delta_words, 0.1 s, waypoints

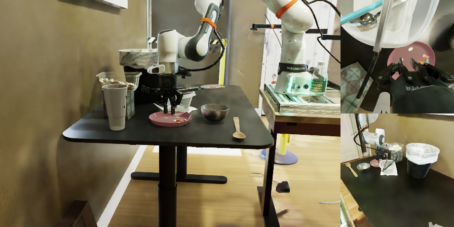R -4 350 1308, 2 100 -3, 83 -4 -56, 35. Camera 388, 0 27 96, 100 0 0

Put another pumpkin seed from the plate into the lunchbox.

R left 2 down 2 near 1 tipaway 0 close 1
